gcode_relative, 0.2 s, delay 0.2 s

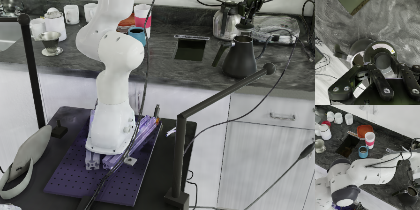R 469 -441 220, 11 14 -98, 76 -65 0, 38. Camera -1092 -395 807, 81 17 -56, 21 -98 0

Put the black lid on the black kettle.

G91 G1 X-2.1 Y-5.5 Z-0.1 A-0.1 B0.0 C0.5 S0.3
